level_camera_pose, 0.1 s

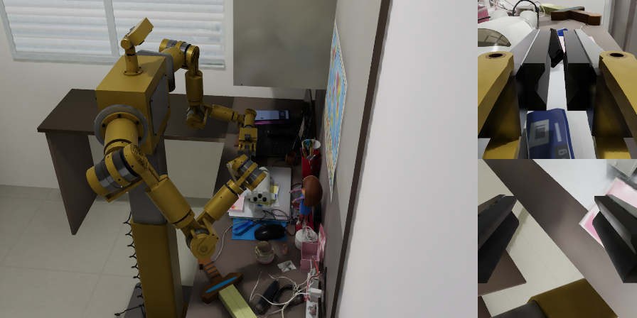R -13 1170 1562, -4 71 70, 43 65 -63, 51. L 31 1215 1755, -7 10 -99, -100 1 7, 8. Camera 1322, 0 56 83, 100 0 0
R497792641496571570543565437051 L508804689493510401400501507008

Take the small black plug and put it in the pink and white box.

R497794644498560580524578442045 L504802680491506401400501509004
